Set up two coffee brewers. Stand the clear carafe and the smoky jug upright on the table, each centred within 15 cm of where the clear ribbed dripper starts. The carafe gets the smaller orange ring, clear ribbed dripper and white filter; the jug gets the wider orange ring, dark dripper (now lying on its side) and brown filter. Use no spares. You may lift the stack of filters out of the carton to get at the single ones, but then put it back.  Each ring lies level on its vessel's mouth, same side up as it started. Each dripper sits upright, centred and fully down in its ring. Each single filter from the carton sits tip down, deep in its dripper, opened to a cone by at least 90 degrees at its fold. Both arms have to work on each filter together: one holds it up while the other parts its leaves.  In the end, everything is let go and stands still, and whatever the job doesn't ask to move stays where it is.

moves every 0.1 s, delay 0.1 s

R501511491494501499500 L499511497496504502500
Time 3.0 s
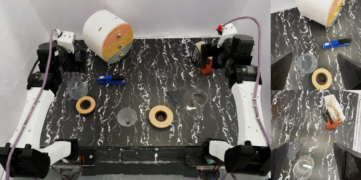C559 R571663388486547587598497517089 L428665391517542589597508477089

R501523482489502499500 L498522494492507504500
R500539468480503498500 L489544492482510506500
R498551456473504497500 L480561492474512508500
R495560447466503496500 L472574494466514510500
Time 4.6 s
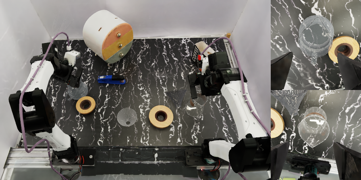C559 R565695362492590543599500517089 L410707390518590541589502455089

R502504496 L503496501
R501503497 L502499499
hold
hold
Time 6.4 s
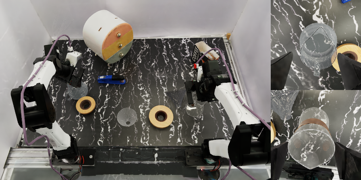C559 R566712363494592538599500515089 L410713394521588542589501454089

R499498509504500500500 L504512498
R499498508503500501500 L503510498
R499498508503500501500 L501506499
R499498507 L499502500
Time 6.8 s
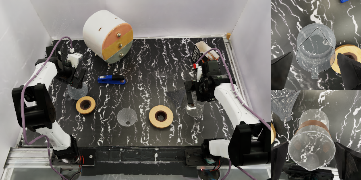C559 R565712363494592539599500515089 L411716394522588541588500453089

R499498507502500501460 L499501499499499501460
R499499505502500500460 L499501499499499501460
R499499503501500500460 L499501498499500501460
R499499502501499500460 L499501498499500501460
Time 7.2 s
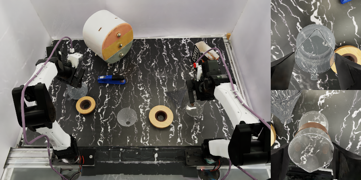C559 R565712365494591540599500515072 L411716394521588542589500454076

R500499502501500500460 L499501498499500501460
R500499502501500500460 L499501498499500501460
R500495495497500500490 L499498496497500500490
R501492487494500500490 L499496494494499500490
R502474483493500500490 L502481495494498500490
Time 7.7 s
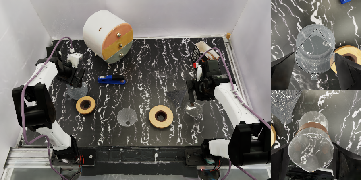C559 R565712365494591540599500515072 L411716394521588542589500454076

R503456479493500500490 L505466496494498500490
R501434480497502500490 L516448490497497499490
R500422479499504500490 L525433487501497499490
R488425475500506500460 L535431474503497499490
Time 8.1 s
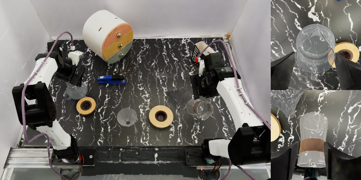C559 R565699364494592540599500514041 L413711393520591535589498455076

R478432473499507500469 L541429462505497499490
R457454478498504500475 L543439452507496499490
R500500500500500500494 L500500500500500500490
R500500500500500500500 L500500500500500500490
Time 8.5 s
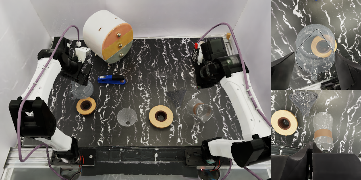C559 R555678362491588547599502516000 L426695384520590538589500453076

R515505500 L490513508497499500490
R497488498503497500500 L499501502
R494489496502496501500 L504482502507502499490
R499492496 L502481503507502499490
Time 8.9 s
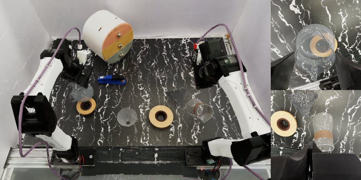C559 R557680363493589545599501513000 L424701384518593531590497456076

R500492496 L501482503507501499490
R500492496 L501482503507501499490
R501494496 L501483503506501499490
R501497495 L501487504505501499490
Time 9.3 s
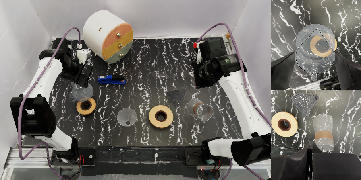C559 R556679364492588547599501513000 L424699384519592534589498455076

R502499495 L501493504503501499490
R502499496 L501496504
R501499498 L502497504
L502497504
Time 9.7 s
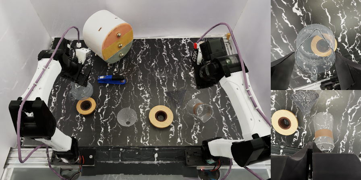C559 R557678362492588546599501514000 L424697384519591536589500455076

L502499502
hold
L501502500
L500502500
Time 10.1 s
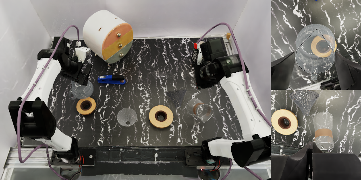C559 R557678362492588546599501514000 L425696384520591537589499454076

L500502500
L500502500
R500501501500500500514 L503503495499498500490
R500501501500500500509 L506503490499497500490
R500501501500500500530 L515503475499495500490
R500501501500500500520 L524503461499495500490
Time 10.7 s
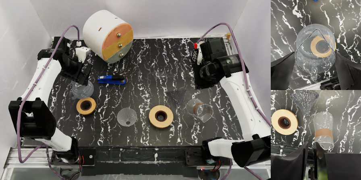C559 R557678362492588546599501514013 L426696384520591537589499454076

R500501501500500500540 L531502448500494500490
R500501501500500500529 L533501444501493500490
R500501501500500500540 L533509443501492500490
R500501501500500500526 L532517444501492500490
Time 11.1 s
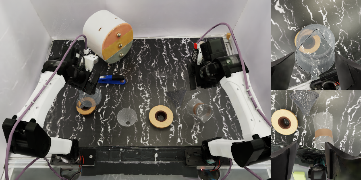C559 R557678362492588546599501514059 L438694370523589540588498452076

R500500501500500500526 L527528449499493501490
R500501501500500500512 L523534456499494502490
R500500501501500500507 L513531471499494503490
L506527482500494503490
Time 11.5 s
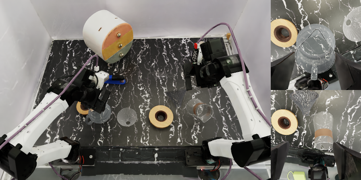C559 R557678362492588546599501514088 L449700351527589538586496448076

L499517495501493503490
L496511502502492503490
L495508504502494503490
L495508504502495503490
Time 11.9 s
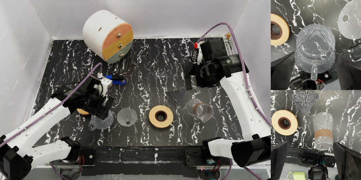C559 R557678362492588547599501514088 L451704347526589537586496450076

L494508503502495503490
L494508503501495503490
L494507502501496503490
R500502499 L496504502501498502490
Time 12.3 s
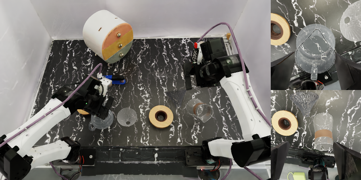C559 R557678363492588547599501514088 L450705348524589539588497452076

L498503501
hold
hold
hold
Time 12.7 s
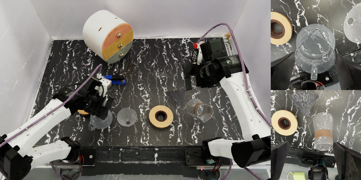C559 R557678362492588547599501514088 L450706348522589540589499454076

hold
R500501502503500501500 L501501501
R501502505506501502500 L502503502501500499490
R506511501510503503500 L502509502
R512516497512504504500 L501516501
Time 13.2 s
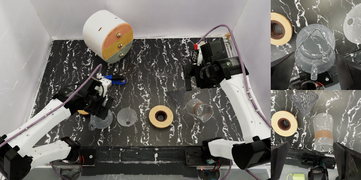C559 R557680362492587549599502514088 L450706349522589541589499454076

R516524492514505505500 L500521500
R518525491515506506500 L500522500
R517526492515506506500 L501518500500500500490
R517526492513506505500 L502514501
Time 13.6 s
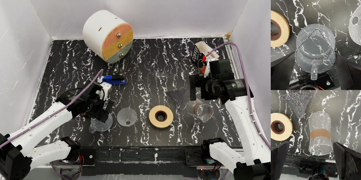C559 R563689356492581558600504507088 L449713348521589539589499454076

R512518497510504504500 L502508502
R508512500508502503500 L501507502
R502503504505500502500 L500504502
R499502506503499501500 L500503501
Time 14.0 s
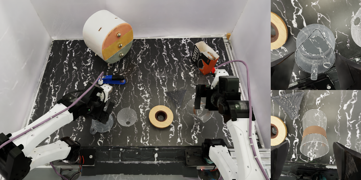C559 R568695352494574567600507501088 L449716348522589540589499453076

R498499505 L499503499
R498499505 L499503499
R498499504 L499503499
R498500503 L499503499
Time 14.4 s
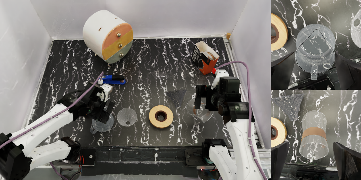C559 R568695353494573568600507501088 L450716348522588541589499454076

R498500503 L499503498498500501514
R499501502 L499503498498500501514
L499503498498500501513
L499502498
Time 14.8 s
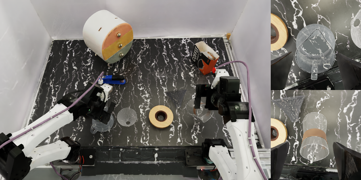C559 R568695353493572569600508502088 L450716348522588541589499454088

L499502498
L499501498
hold
L496498494498500501500
L493495490496500502500
L493485489497500502500
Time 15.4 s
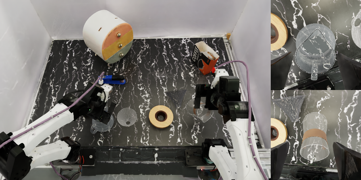C559 R568695354493572569600508502088 L449716348521589540589500454088

L495475490499500501500
L498469495502500499500
L501467499504500497500
L501477498503500498500
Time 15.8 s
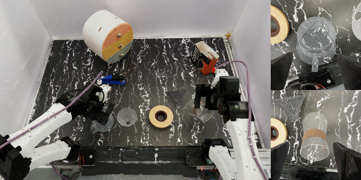C559 R568695354493572569600508502088 L448713346520590538589500454088

L500485498
L500489499
L501489500
L501489501
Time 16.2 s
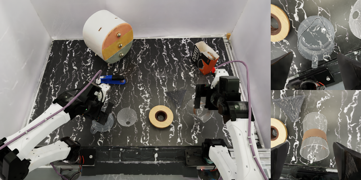C559 R568695354493572569600508502088 L448711345520590538589500454088

L501488501
L501489502
L501493501
L500497501
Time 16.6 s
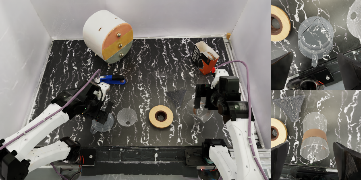C559 R568695354493572569600508502088 L448708345521589540589499454088

hold
hold
hold
hold
